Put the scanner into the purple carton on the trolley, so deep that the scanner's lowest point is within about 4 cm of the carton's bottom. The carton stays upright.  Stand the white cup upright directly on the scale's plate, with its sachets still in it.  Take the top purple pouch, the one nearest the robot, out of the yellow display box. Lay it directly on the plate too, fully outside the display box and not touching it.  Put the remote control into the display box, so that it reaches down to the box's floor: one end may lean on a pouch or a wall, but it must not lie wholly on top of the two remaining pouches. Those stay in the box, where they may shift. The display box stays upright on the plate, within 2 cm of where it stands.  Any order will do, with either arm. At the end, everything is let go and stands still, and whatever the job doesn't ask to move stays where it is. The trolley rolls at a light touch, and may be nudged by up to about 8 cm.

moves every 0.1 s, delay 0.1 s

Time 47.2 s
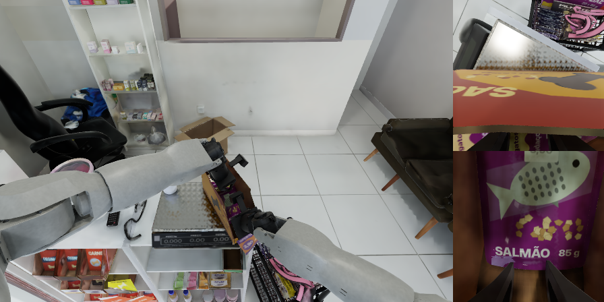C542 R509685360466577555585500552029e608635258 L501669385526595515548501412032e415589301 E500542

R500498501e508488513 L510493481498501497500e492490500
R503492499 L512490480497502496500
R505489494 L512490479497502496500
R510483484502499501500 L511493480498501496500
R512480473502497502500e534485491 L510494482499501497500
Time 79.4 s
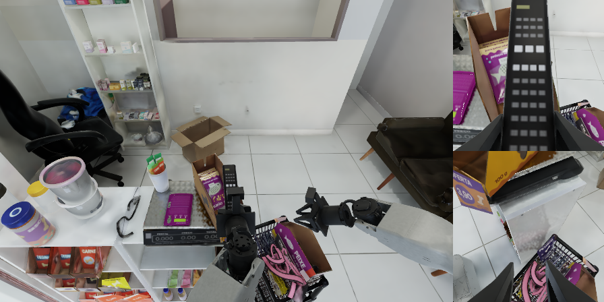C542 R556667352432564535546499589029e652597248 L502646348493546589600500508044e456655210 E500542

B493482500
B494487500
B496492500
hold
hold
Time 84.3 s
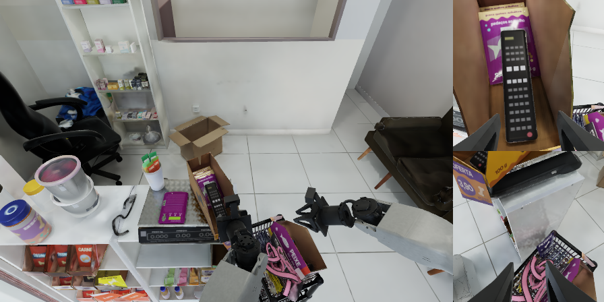C542 R562669351432564535545500589029e659598249 L504666353480549585597500523051e471656210 E500542

L495484489500508500500
L503489491500507500500
L499494496500503501500
L498497498
L499498499
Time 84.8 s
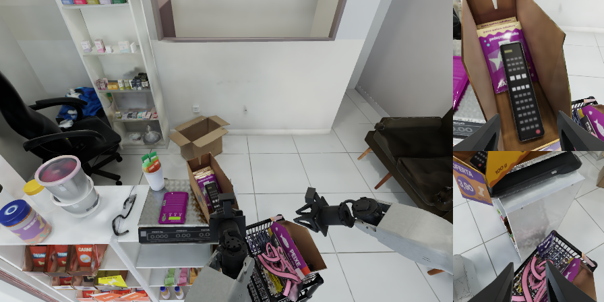C542 R562669351432564535545500589029e659598249 L502659350489548587599500512051e465656206 E500542

L500498499
L500498499
L500498499
hold
hold
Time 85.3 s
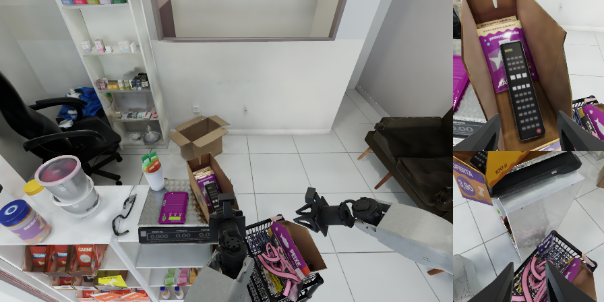C542 R562669351432564535545500589029e659598249 L502660350489549587599501512051e465656206 E500542

hold
hold
hold
hold
hold
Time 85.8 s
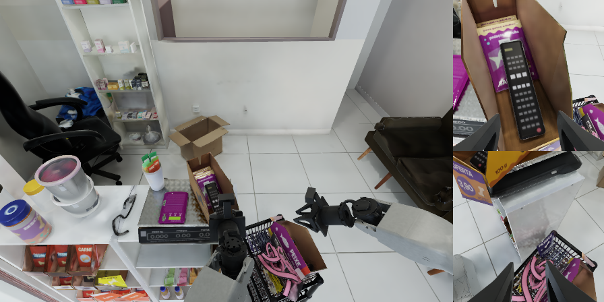C542 R562669351432564535545500589029e659598249 L502660350489549587599501512051e465656206 E500542

hold
hold
hold
hold
hold
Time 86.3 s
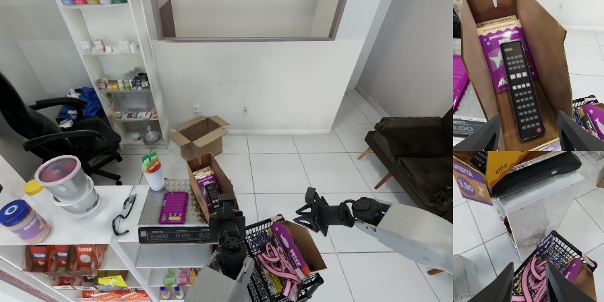C542 R562669351432564535545500589029e659598249 L502660350489549587599501512051e465656206 E500542

done
